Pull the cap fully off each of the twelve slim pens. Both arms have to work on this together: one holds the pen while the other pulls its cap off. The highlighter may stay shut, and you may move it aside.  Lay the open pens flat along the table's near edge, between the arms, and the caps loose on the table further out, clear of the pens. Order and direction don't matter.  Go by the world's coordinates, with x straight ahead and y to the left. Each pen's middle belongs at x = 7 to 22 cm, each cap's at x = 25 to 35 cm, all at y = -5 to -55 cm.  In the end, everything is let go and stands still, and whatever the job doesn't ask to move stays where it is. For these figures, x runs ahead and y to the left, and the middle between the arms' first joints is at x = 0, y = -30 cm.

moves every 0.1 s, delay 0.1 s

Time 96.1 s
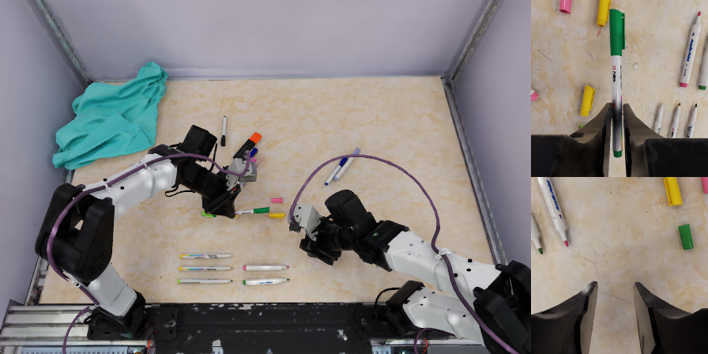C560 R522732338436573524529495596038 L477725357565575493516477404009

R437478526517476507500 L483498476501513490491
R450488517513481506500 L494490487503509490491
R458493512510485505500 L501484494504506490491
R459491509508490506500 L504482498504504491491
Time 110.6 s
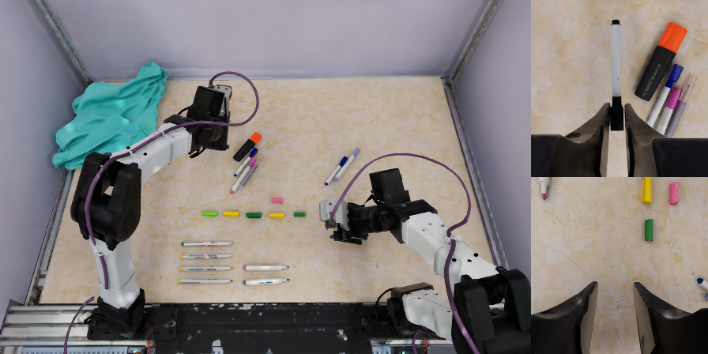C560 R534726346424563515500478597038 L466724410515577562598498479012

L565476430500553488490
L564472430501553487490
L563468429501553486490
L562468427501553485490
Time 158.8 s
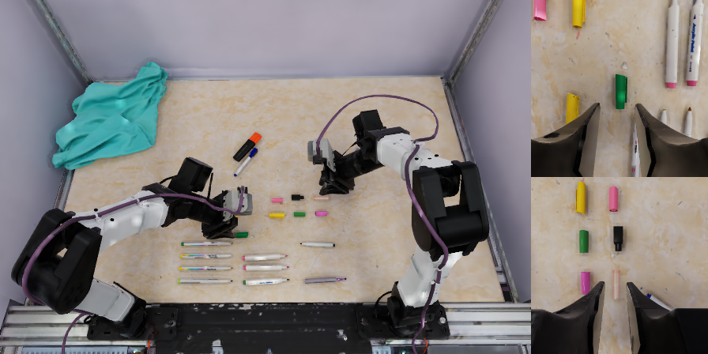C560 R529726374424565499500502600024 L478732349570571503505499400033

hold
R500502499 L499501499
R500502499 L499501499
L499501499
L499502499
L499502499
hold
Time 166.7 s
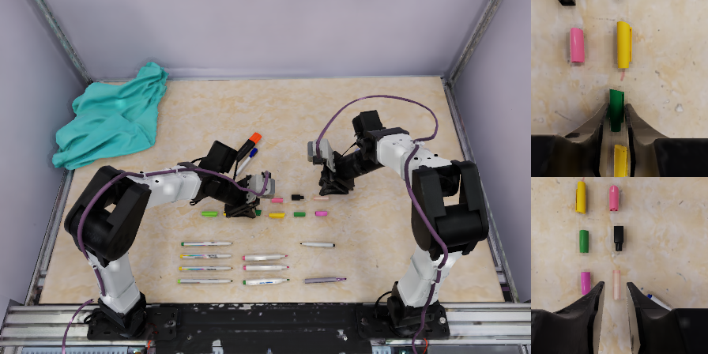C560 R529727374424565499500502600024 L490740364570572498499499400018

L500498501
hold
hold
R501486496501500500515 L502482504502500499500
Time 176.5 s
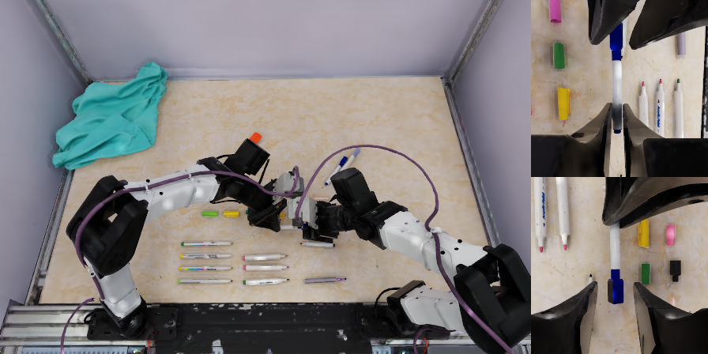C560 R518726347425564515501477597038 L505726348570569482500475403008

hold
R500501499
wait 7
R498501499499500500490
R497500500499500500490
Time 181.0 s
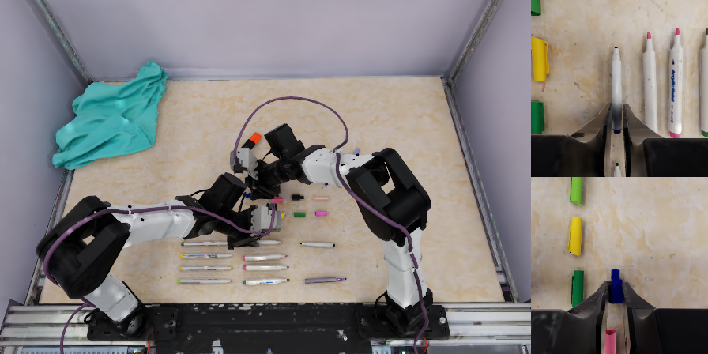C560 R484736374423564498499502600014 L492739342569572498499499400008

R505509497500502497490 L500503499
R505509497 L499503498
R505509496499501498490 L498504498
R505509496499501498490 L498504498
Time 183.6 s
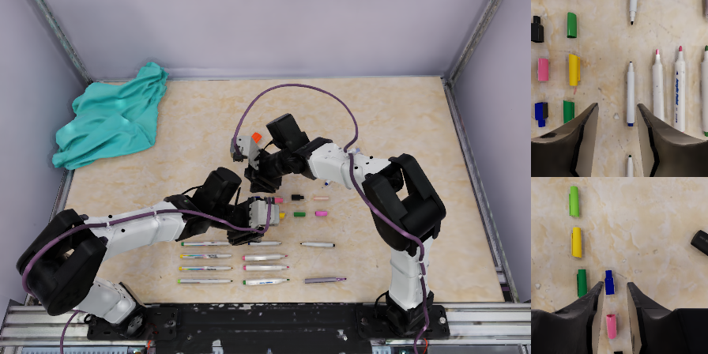C560 R486724376424564508511501599026 L493729345574567508500511401037

R546494521499547499506 L501488510513501497500
R546491529502551500500 L504485511511501496500
R546484534504553501500 L504486508508501496500
R546481535505553502500 L503488506506501497500
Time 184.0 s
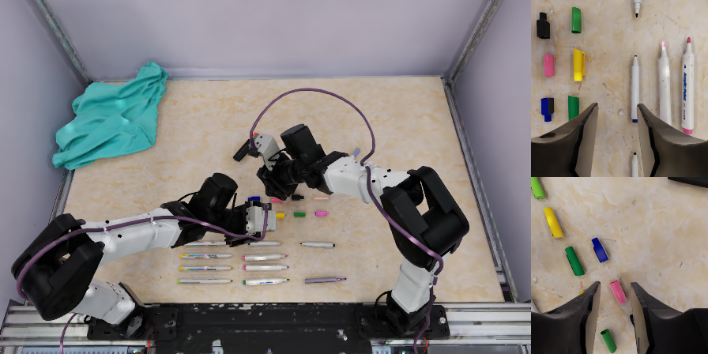C560 R499727376436570531548505588032 L492729346574566512500518402037

R547480535505554502500 L502489505506501498500
R550481534505554502500 L502489504505501498500
R552483531505555501500 L502490504505501498500
R554484528505555500500 L502493502503501498500
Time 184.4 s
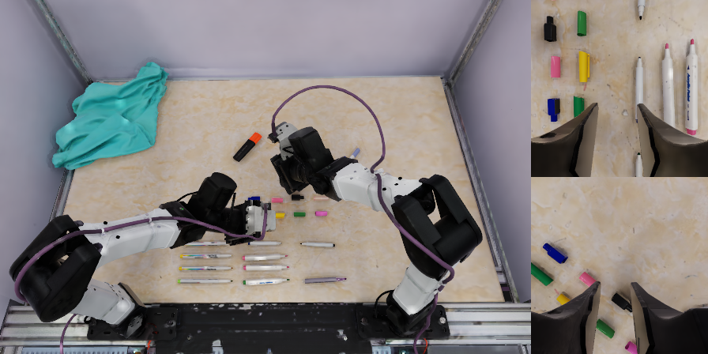C560 R510726383457572555582504558032 L493728347575565514500521402037

R557486525504555499500 L501497501
R559486522503555499500
R560484523503555499500
R558483524503555498500
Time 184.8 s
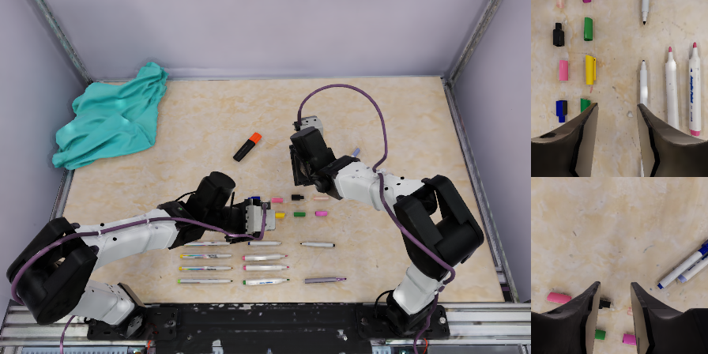C560 R523726388488573568599503514032 L493726348576564515500524403037

R558487522502555497500
R559492517500554496500
R555502511499548495500
R551509506499542495500
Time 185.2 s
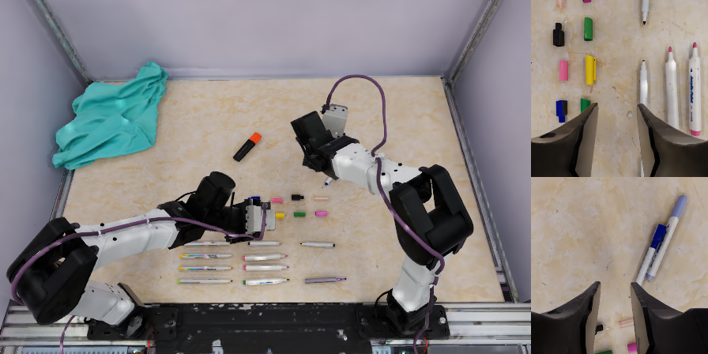C560 R535723395520573565594503467032 L493726348576564515500524403037

R542514502500532495500
R533516500501524494500
R524506501502516495500
R518497503504510495500
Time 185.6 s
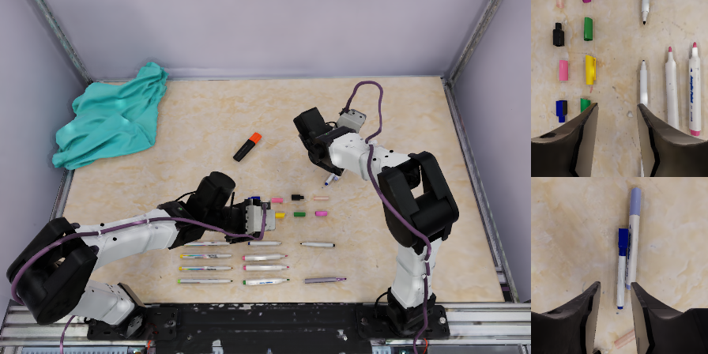C560 R543730395538576553582500442032 L493726348576564515500524403037

R515491504504507495500
R514489505504505495500
R514489505504505495500
R514489505503504494500
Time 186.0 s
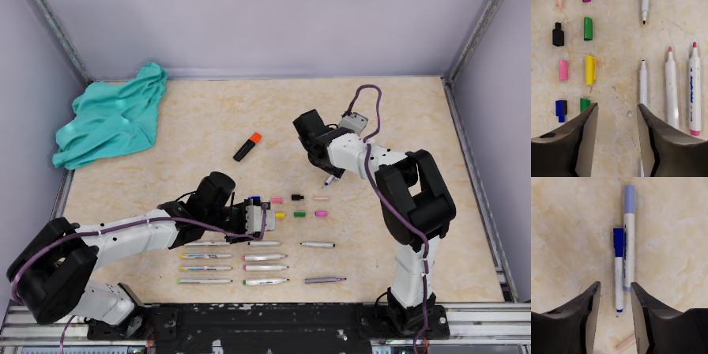C560 R544731395540575552579501439032 L493726348576564515500524403037

R513490504503504495500
R509491504502503496500
R505495501502501498500
R502497500
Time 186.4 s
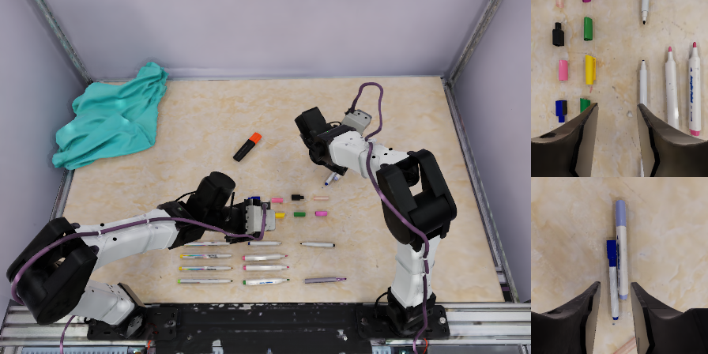C560 R547729396545573552577499436032 L493726348576564515500524403037

hold
hold
hold
R492505493500498500495
R486510486500497500495
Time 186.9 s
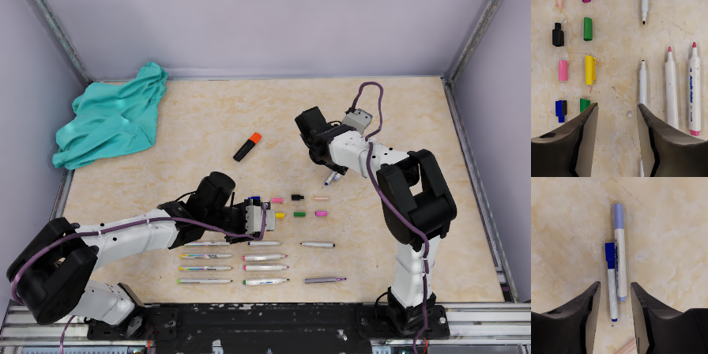C560 R548729396546572553577498436032 L493726347576564515500524403037

R479513479500496500500
R474513476501495501500
R476511481502496502500
R482510487503498502500
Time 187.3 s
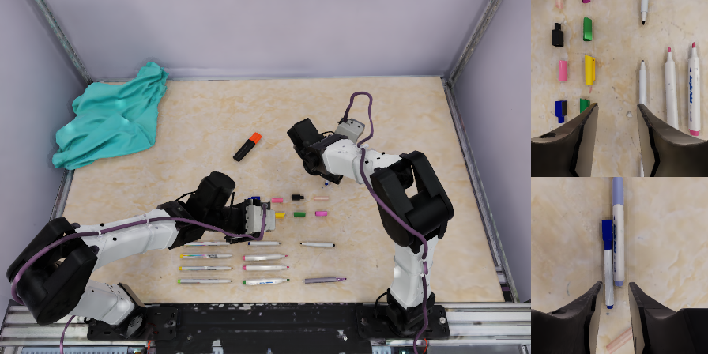C560 R543733390545573552579495439028 L493726347576563515499523403037

R490511495503500502500
R494514498503501502500
R495516499
R495518498
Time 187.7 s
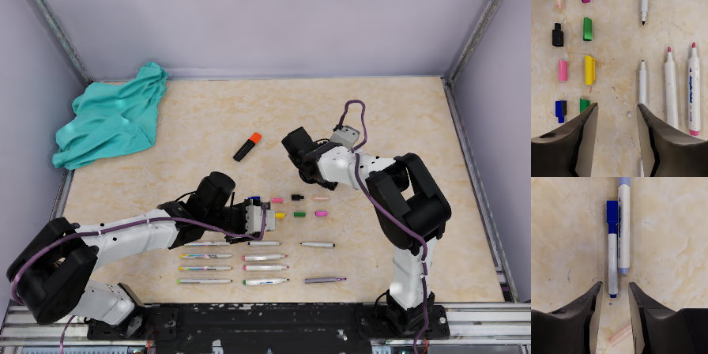C560 R541736389543572554580498439028 L493726347576563515499523403037

R496517498
R496517498
R497516496
R497514496
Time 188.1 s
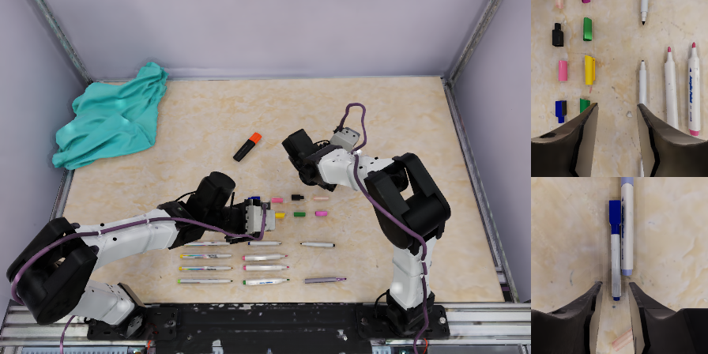C560 R540737389542571556579500439028 L493726347576563515499523403037

R498513495
R498512495
R498513495
R498512495
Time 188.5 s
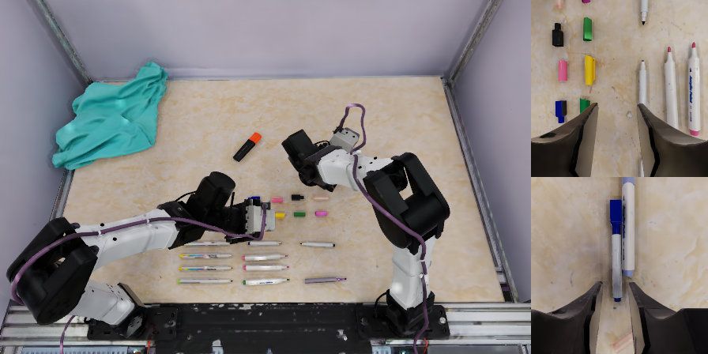C560 R540738389543571556579500439028 L493726347576563515499523403037

R498508496
R499502499
hold
hold
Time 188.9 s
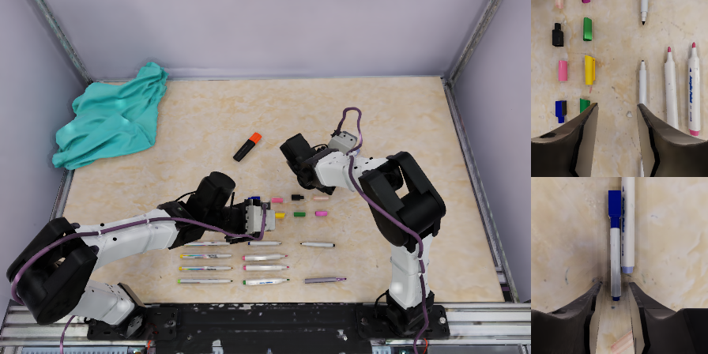C560 R540740388543571555579499439028 L493726347576563515499523403037

hold
R500501499499500500473
R500501499499500500473
R500501499499500500483
R500501499499499500493
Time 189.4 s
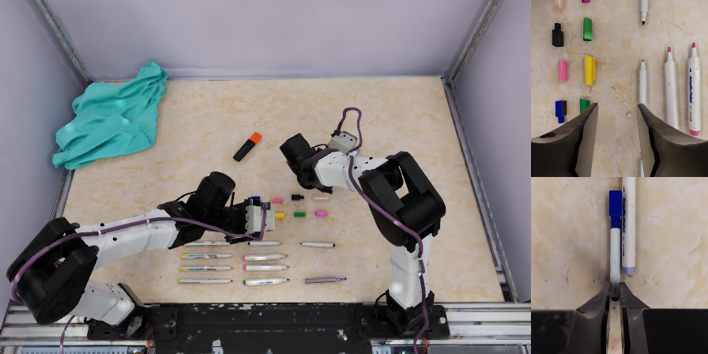C560 R540740389543571555579499439008 L493726347576563515499523403037

R500501499499500500493
R500501499499500500493
R499483501500500501493
R498465503501500501493
R497449501501497502493
R494435502502494503493
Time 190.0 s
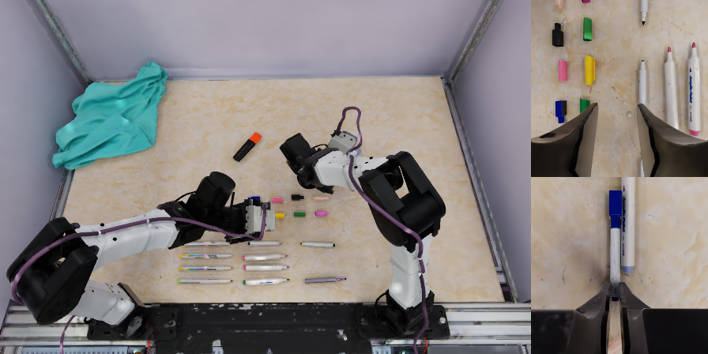C560 R540739388544572554579496439008 L493726347576563515499523403037

R492431497503487505493
R490434492502479505493
R487452483499468506493
R485470476497459505493
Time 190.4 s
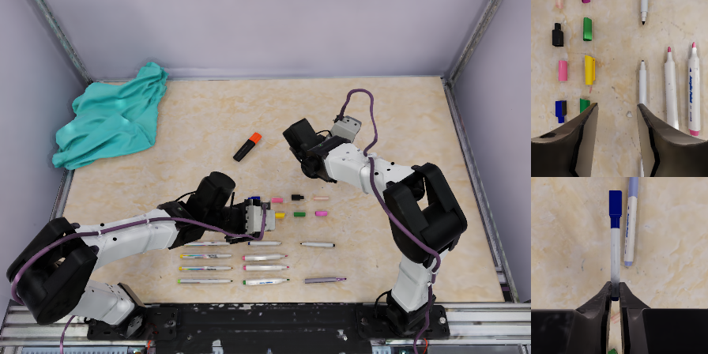C560 R539722387536572559585501447008 L493726347576563515499523403037

R483488472496453505493
R478493476498450507493
R474491481500448509493
R473486483502448510493
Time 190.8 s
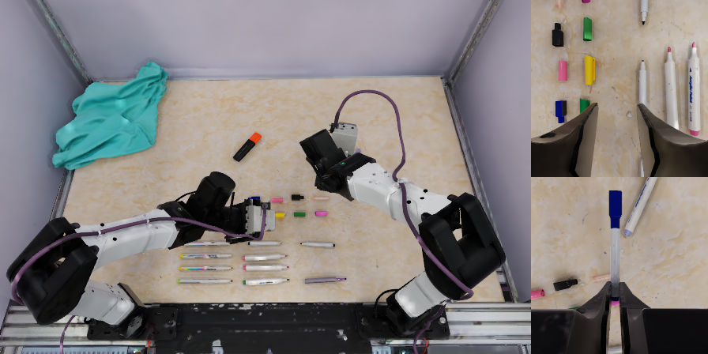C560 R537722376510579561599501483008 L493726347576563515499523403037

R473482484504447511493
R472481482504446512493
R472482480504446512493
R472483477503446512493
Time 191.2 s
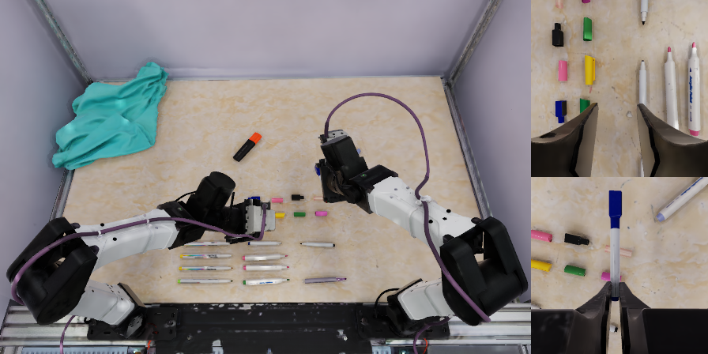C560 R534721369478581554596509526008 L493726347576563515499523403037

R472485474503445512493
R474486470502444512493
R476486467502444512493
R477485466501445513493
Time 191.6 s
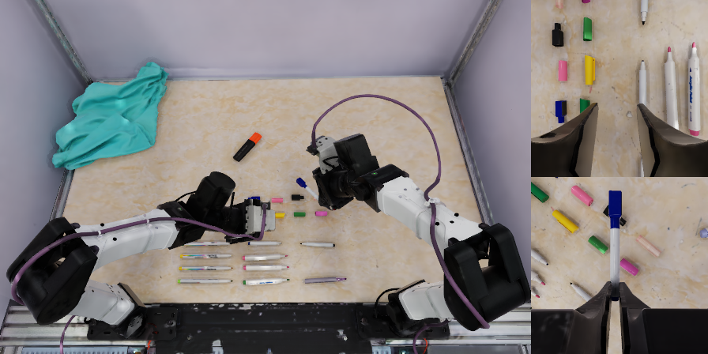C560 R529721362451580535575517564008 L493726347576563515499523403037

R476486468501445513493
R476488469501446514493
R479495472501452514493
R482501473501458514493
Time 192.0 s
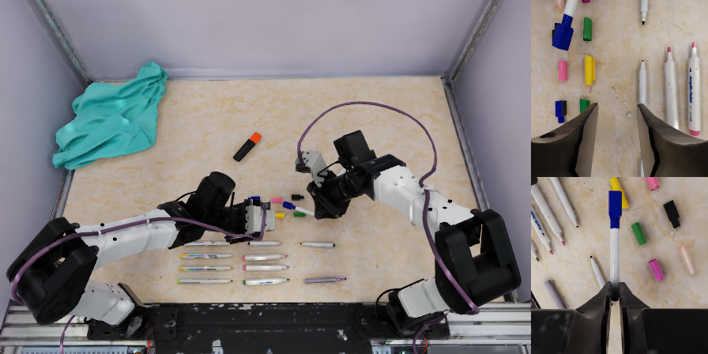C560 R525722353437578505537524590008 L493726347576563515499523403037

R485503479501468513493
R486502486502476513493
R487495494503485512493 L511500500
R487490498503490511493 L521500500
